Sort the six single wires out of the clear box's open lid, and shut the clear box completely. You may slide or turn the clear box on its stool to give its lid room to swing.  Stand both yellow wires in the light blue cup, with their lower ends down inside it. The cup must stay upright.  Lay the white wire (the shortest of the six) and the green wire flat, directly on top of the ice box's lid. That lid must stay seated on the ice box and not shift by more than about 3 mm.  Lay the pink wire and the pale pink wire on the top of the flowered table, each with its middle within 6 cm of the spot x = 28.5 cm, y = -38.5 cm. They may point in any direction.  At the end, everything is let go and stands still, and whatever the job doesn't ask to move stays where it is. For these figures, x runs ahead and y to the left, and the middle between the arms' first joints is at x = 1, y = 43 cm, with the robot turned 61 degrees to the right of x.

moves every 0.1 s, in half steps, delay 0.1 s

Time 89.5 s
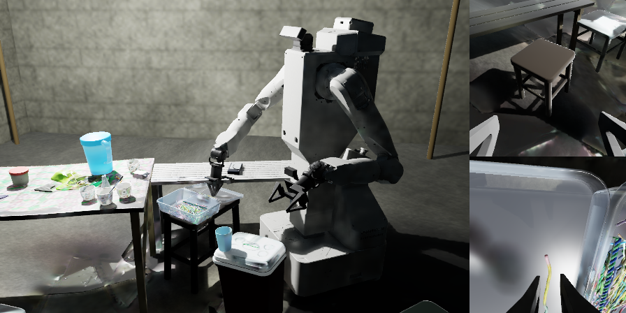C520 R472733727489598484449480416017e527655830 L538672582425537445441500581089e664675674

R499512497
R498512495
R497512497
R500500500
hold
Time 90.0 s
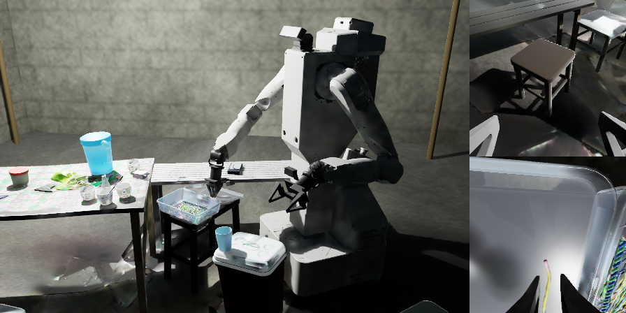C520 R472735726488598484449480416018e527656829 L538672582425537445441500581089e664675674

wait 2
R500500500500500500487
R500500500500500500487
R497498497497500501495
R495498492
R496498492
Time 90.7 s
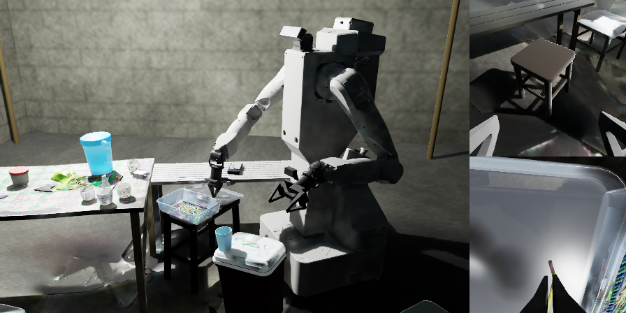C520 R473735728490598486449482416004e527655829 L538672582425537445441500581089e664675674

R496498494
R496498494
R496498492
R496498492
R495498492
R498484495
R499468497
R501460503
R501458509
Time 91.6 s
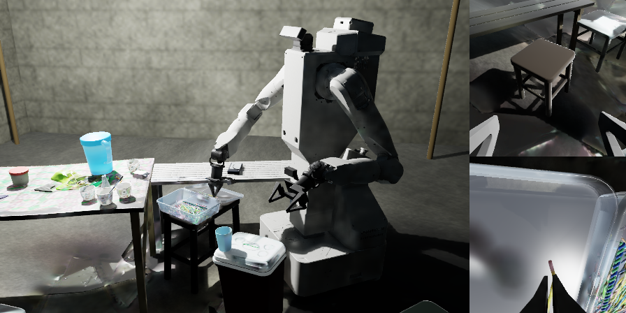C520 R473732727489598484450480416004e527655830 L538672582425537445441500581089e664675674

R497472509
R496488505
R497496503
R497496501
R496496501
R496496501
R497496501
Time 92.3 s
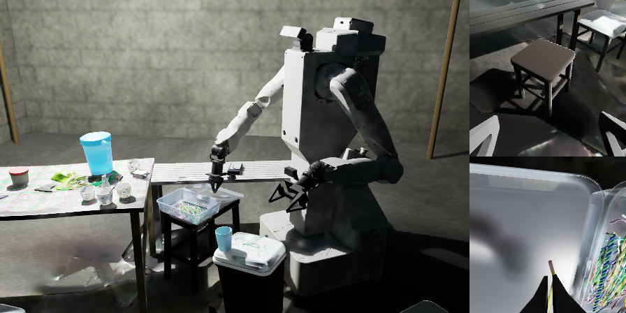C520 R474728728489598484450480416004e527653832 L538672582425537445441500581089e664675674

hold
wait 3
R500474494499502497500
R501450485496502494500
R503436456486504486500
R500432436480508480500
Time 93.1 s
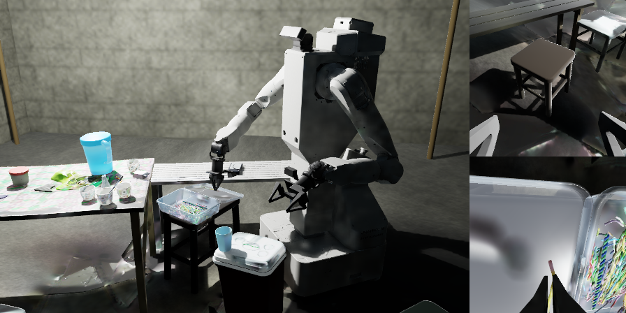C520 R475723726494598482447481417004e526653831 L538672582425537445441500581089e664675674

R500440423477510477500
R506448419475510474500
R509460424477508475500
R505466427479508477500
R504478448485506484500
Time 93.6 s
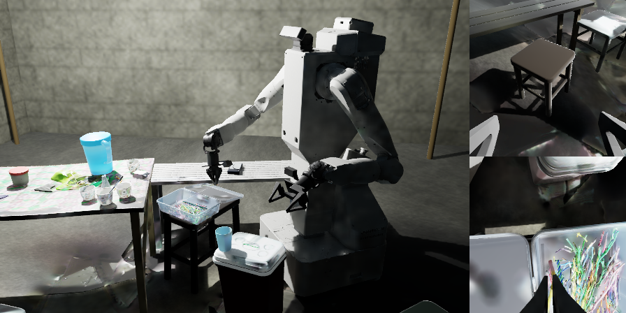C520 R476710709512592463436479426004e524657823 L538672582425537445441500581089e664675674

R505480446485506484500
R506478436482508480500
R502484448487506484500
R509486441485506484500
R505486434480508480500
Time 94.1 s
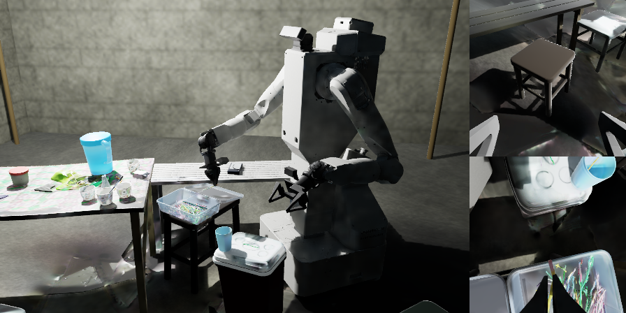C520 R477705696522584451429479433004e523662815 L538672582425537445441500581089e664675674

R502492448485506484500
R507492441485506484500
R508492433482508479500
R507494441485506484500
R510496438485506484500
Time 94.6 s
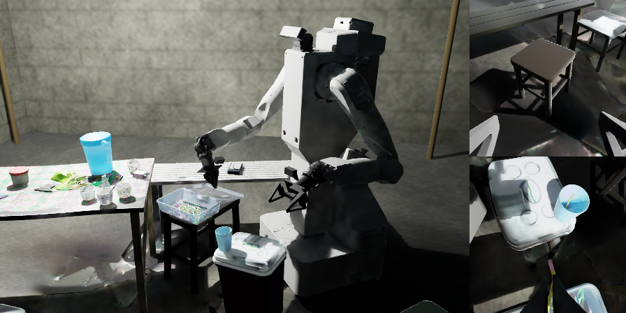C520 R478702683531572438421483440004e524667805 L538672582425537445441500581089e664675674

R510496433482508480500
R505500444485506484500
R514502439483506481500
R510498431482508479500
R508500443485506484500
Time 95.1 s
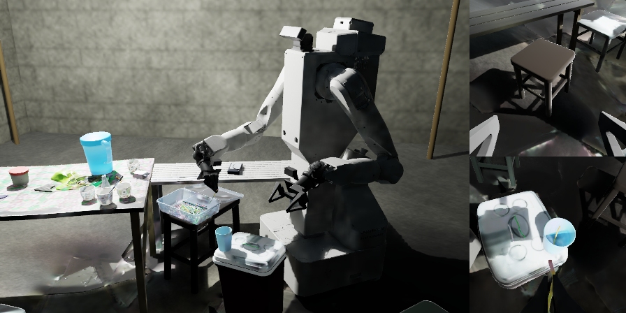C520 R479700669538558428416488447004e527672793 L538672582425537445441500581089e664675674

R512498438485504484500
R511496434483506481500
R505500440485508484500
R515498448489504490500
R516500457494502493500
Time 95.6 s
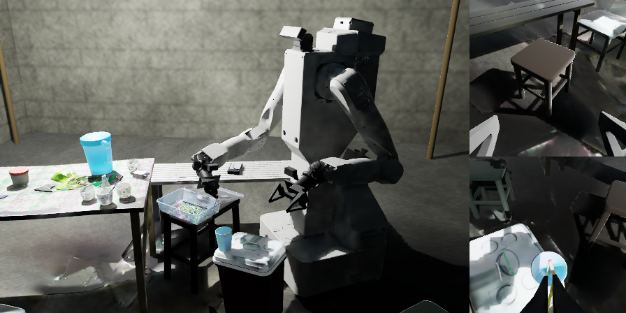C520 R481700653541541418411496454004e531676779 L538672582425537445441500581089e664675674

R513500464495502496500
R508500471
R508500477496502499500
R505500481
R506500483499500497500
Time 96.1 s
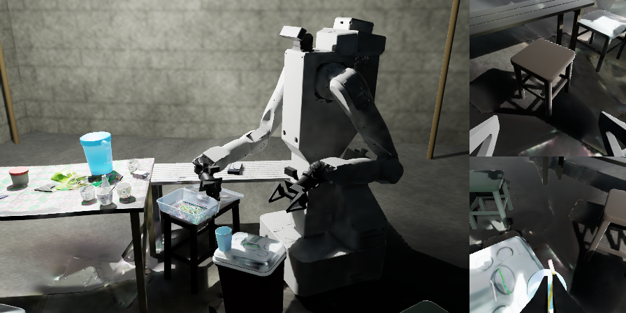C520 R483699646540537416411497455004e532677774 L538672582425537445441500581089e664675674

R507500481499500497500
R507500481
R509500482496500499500
R504500489e509504488
R502500494
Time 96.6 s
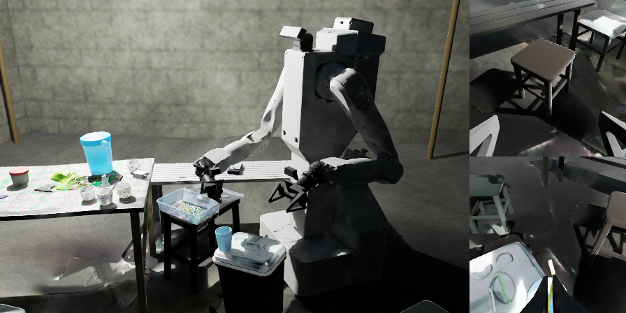C520 R485699643541535416410499456004e533678771 L538672582425537445441500581089e664675674

hold
hold
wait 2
R512506479
R522508457
R526522446
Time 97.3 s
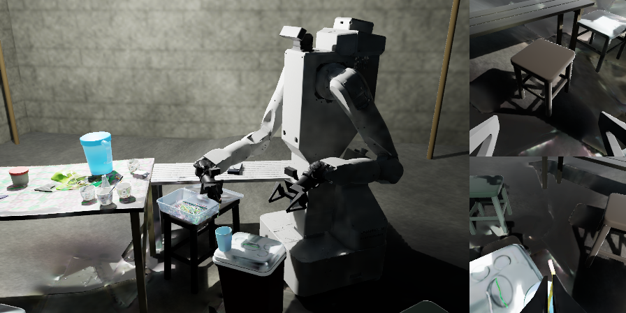C520 R485700640540535415410498456004e534678769 L538672582425537445441500581089e664675674

R530534443
R515546465
R503546486
R497546497
R494550500
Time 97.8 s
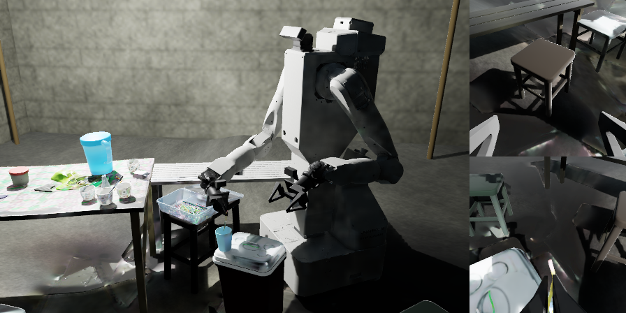C520 R491710632542534416411499455004e537678761 L538672582425537445441500581089e664675674

R494544498
R498534495
R498524493
R498512495
R496510494
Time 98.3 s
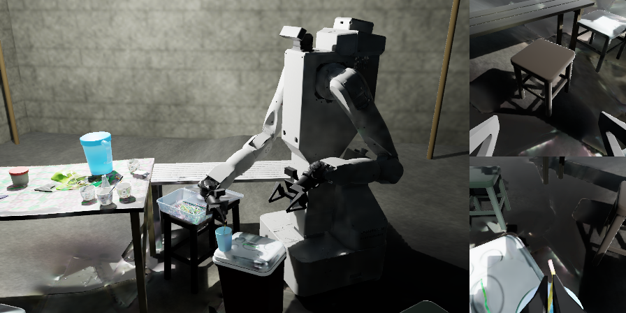C520 R490720633541534415410499456004e537678759 L538672582425537445441500581089e664675674

R495510496
R497512497
R499512496
R498512495
R498512495
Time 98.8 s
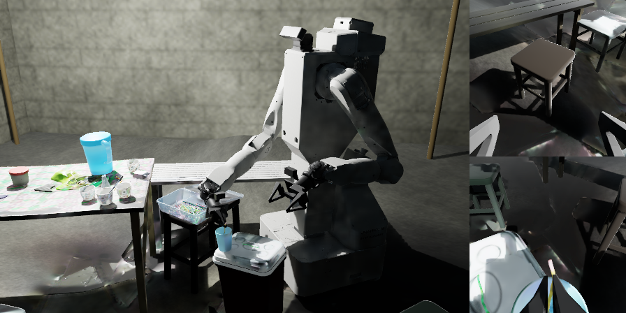C520 R490724633541534415410499456004e537678758 L538672582425537445441500581089e664675674

R496506494
R497500497
R497496497
R497496497
R497498497
R497496497
R497496497
hold
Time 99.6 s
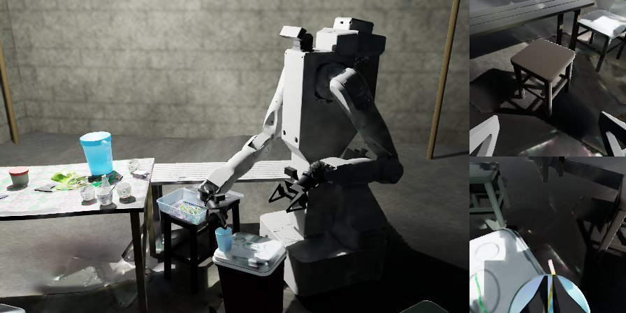C520 R490725633541534415410499456004e537678757 L538672582425537445441500581089e664675674

hold
hold
hold
R500500500500500500540
R500500500500500500540
R500500500500500500540
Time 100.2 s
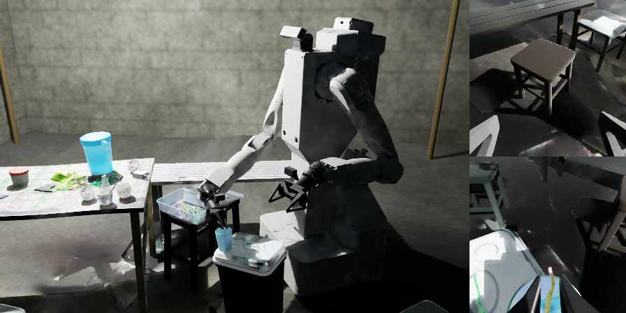C520 R490725632541534415410498456026e537678757 L538672582425537445441500581089e664675674

R500500500500500500534
R500500500500500500522
R500500500500500500509
hold
hold
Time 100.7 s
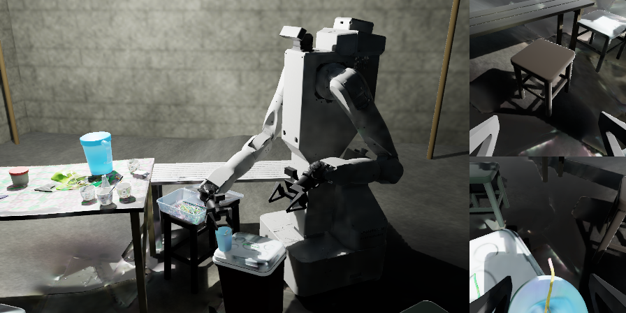C520 R490725632541534415410498456069e537678758 L538672582425537445441500581089e664675674

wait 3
R489488524
R478478547
R478446566503502510500
R475424574506506517500
R498426587507504526500
R511438598510504531500
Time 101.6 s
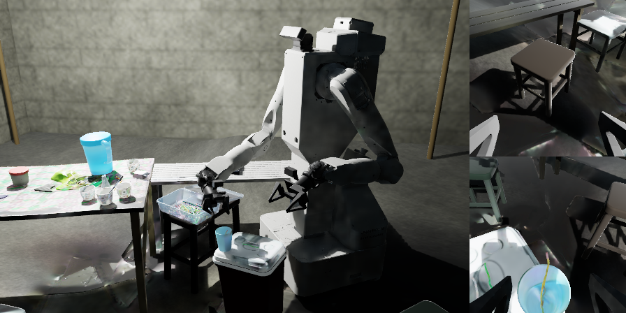C520 R485711643536539415410490457069e536678771 L538672582425537445441500581089e664675674

R518468596509504527500
R518496592508504520500
R513508588509504516500
R514506561507502511500
R510502559505502510500
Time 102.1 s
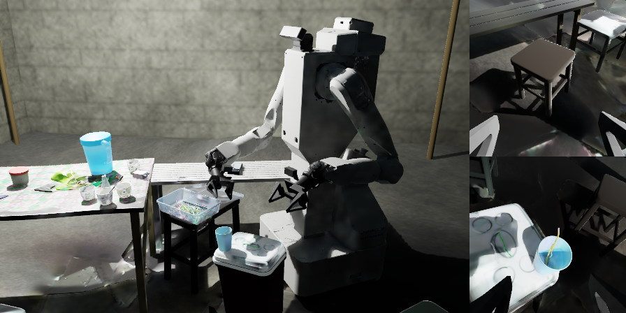C520 R488704661525550417413475458069e540678793 L538672582425537445441500581089e664675674

R510504565503504514500
R511504581505504517500
R513514564507502511500
R514514561507502511500
R512504566503502514500
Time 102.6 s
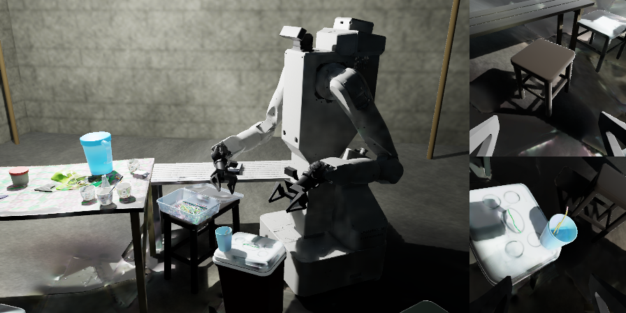C520 R490704676517555418415466459069e544675809 L538672582425537445441500581089e664675674

R516500578505502517500
R511512564507502509500
R514514561507502509500
R515504565503502514500
R515502580505502517500
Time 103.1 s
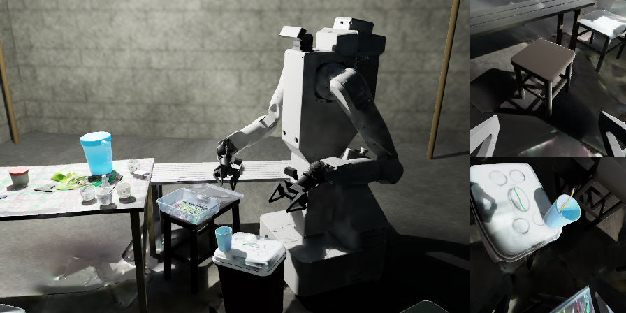C520 R491703690507559420420455460069e549669824 L538672582425537445441500581089e664675674

R515514565507500509500
R516514561507500509500
R515504565503502514500e534464559
R516500578505502517500e538452571
R520514561507502509500
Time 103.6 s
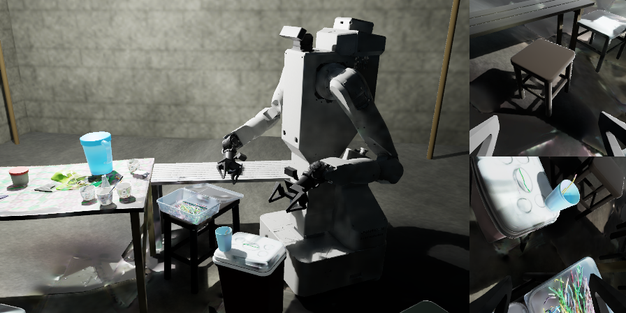C520 R492702706497561421426445460069e555661838 L538672582425537445441500581089e664675674

R521514559507500509500
R516506566503502514500
R517504581506502517500
R520514563508500507500
R521512559508500507500
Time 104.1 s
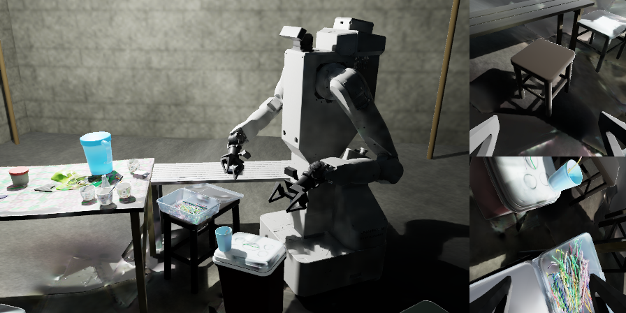C520 R495703722488563424433438460069e561649852 L538672582425537445441500581089e664675674

R517506564504502512500
R517504575505502515500
R522514555508500507500
R520516533506498502500
R513508535504500508500
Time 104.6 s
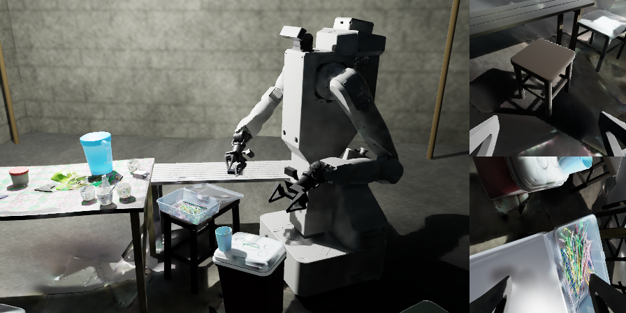C520 R497704735481565426438433458069e564635863 L538672582425537445441500581089e664675674

R509506533504502508500
R518516549506502507500
R514514537504500506500
R518518556507502509500
R511514545505502508500
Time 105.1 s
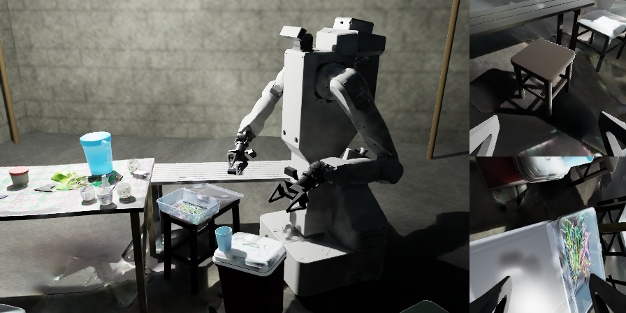C520 R498705742475563427444429458069e565627867 L538672582425537445441500581089e664675674

R512526555505502515500
R518546562508502518500
R524560568511504517500
R517542547507504509500
R512548530505502508500e498500499
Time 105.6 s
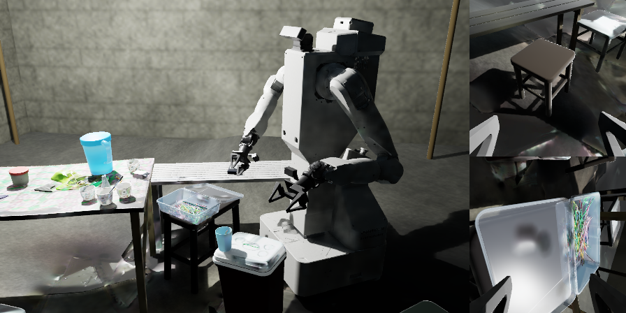C520 R500712755464562430454423455069e567619871 L538672582425537445441500581089e664675674

R503560522505502515500e505524491
R494564521506504517500
R487546519503506514500
R487536500499504508500
R486532491500502506500e504536482
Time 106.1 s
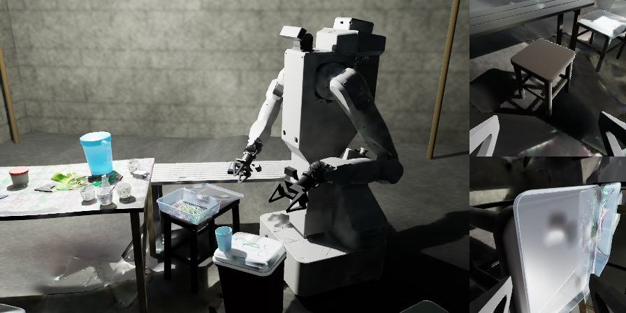C520 R502725760456560433462420453069e571625869 L538672582425537445441500581089e664675674

R479526488500502506500e500536483
R480520491
R479514494502502505500
R488514493
R496516494
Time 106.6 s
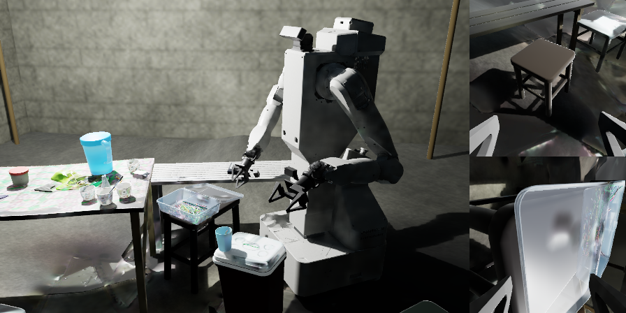C520 R499730757453558433465419453069e573632865 L538672582425537445441500581089e664675674

R494516498
R492514499501502503500
R492514497
R497510497
R498504499
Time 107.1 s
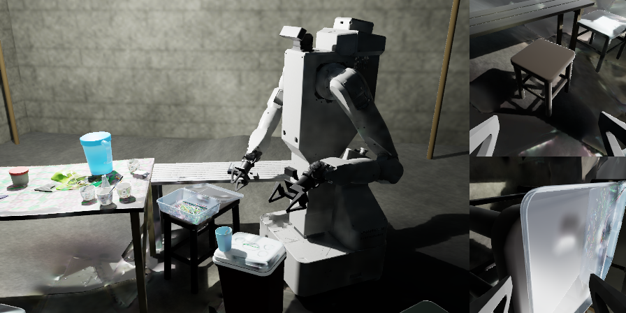C520 R498733756452558434466419453069e574636863 L538672582425537445441500581089e664675674

hold
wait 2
R493504491
R484508479
R479510475
R484512475
